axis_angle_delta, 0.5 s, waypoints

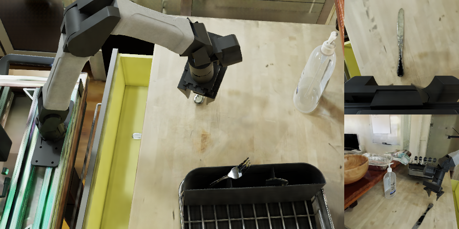R 368 131 51, 8 32 -94, 95 -30 -2, 52. Camera 357 -538 1001, -5 54 -84, 100 9 0

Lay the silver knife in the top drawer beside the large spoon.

position: 0.7 3.1 -2.3; rotation: 0.09 -0.51 -0.85 1.2
